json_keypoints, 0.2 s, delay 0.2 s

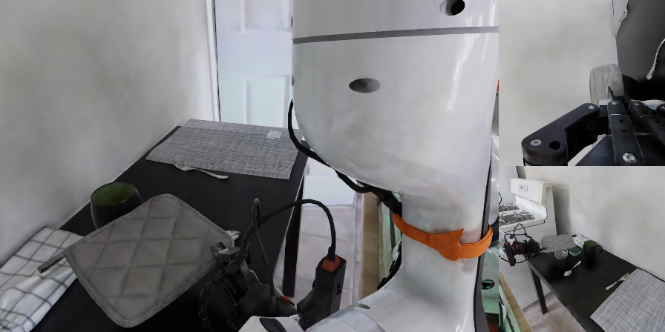R 349 169 125, 74 -68 -3, -3 1 -100, 4. Camera 182 508 511, 27 -81 -52, -95 -31 -2
{"arm": {"points": [260.7, 250.1, 128.6, 349.4, 168.9, 137.2, 348.8, 169.1, 113.6]}}

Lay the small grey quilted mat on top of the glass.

{"arm": {"points": [268.2, 237.1, 121.1, 356.8, 155.8, 127.8, 356.3, 156.1, 107.8]}}
